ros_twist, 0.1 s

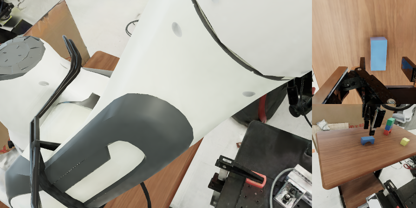R 565 111 66, 0 0 -100, 100 -9 0, 60. Camera 299 291 707, 28 -53 -80, -88 -47 0

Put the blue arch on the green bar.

twist: {linear: {x: -0.008, y: 0.003, z: -0.080}, angular: {x: -0.01, y: -0.03, z: 0.07}}
gripper: {position: 0.060}
